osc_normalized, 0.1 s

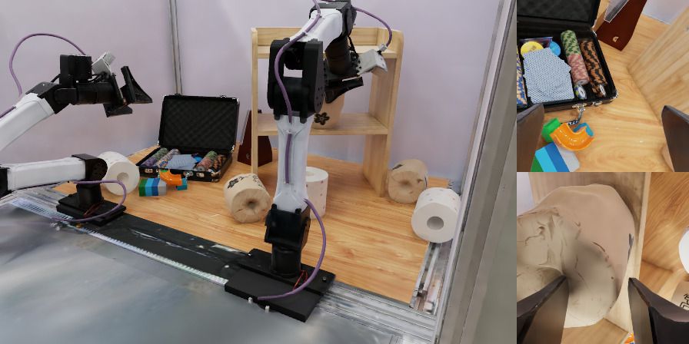R 389 -241 329, 64 4 -77, -69 -42 -59, 48. L 190 271 280, 99 -10 -14, -3 -89 46, 91. Camera -668 -616 553, 80 45 -38, 49 -87 0

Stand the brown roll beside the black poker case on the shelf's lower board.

[0.038, 0.023, 0.021, 0.041, -0.072, 0.003, -0.41, 0.000, 0.000, 0.000, 0.000, 0.000, 0.000, -1.00]
